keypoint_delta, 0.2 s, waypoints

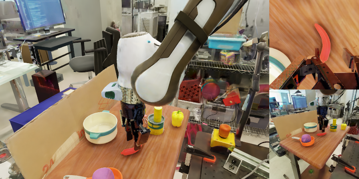R -4 436 469, 0 100 -1, 50 -1 -87, 48. Camera 486, 0 46 89, 100 0 0

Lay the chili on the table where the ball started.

R494532503503501497500501505
